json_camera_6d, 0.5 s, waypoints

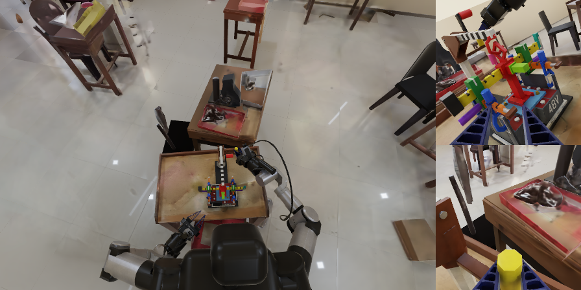R 112 28 1260, -56 -51 65, 80 -52 28, 20. L -87 383 1130, 68 -66 31, 70 72 1, 32. Camera 1338, -2 -50 -87
{"right": {"position": [0.112, 0.028, 1.260], "rotation": [-0.197, -0.684, -0.702, 0.803, -0.524, 0.285], "gripper": 0.020}, "left": {"position": [-0.087, 0.383, 1.130], "rotation": [0.231, -0.210, -0.950, 0.697, 0.717, 0.011], "gripper": 0.032}}

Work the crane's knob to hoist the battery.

{"right": {"position": [0.114, 0.026, 1.259], "rotation": [-0.198, -0.682, -0.704, 0.804, -0.523, 0.281], "gripper": 0.038}, "left": {"position": [-0.088, 0.383, 1.130], "rotation": [0.232, -0.210, -0.950, 0.698, 0.716, 0.012], "gripper": 0.033}}
